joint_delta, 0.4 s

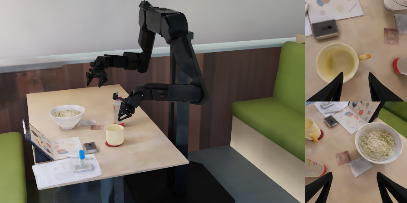R joints -2 27 8 -105 -35 37 57, 481 -167 228, 46 56 -69, 78 -63 1, 76. L joints -8 -35 -39 113 32 27 -43, 401 162 138, 54 -26 -80, -27 -95 13, 43. Torso joints 0. Base. Camera 793 1915 879, -29 -89 -34, -95 31 0

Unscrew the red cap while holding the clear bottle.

R479511563455449475635495 L427500469500453431710529 B500500500
